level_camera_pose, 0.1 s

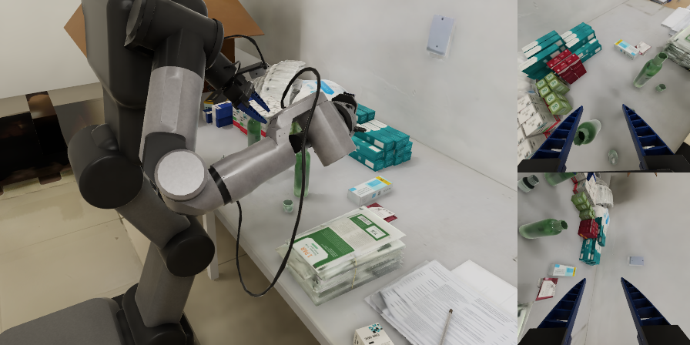R 208 422 917, 31 35 88, 22 -93 29, 66. L 15 528 1187, 71 70 -7, -14 4 -99, 73. Camera 708, 0 53 85, 100 0 0
R552606479531535588522407529066 L504632547571570493486504401073

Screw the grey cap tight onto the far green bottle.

R543602486523536590488409539056 L506639532568572486476504403061
